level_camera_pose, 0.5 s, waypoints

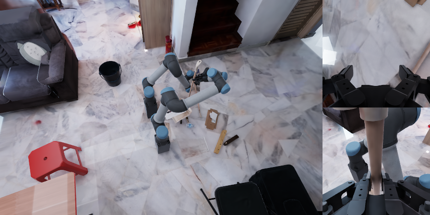R 315 1155 989, -70 58 41, 49 -2 87, 16. L 528 1610 1322, 67 73 14, -64 66 -39, 85. Camera 1945, 0 86 50, 100 0 0
R579789497430558541549498587016 L632903581567573514436566461085

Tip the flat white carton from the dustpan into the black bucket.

R579789497430558541550498587000 L609873546567571478434545440085
